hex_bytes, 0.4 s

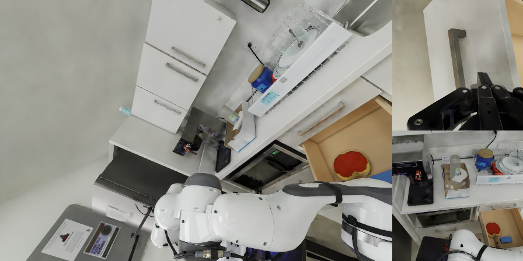R -117 758 408, -10 67 74, 45 -63 63, 0. Camera 544, -30 15 94, 45 89 0

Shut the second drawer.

7AA8E190581080080AFFF
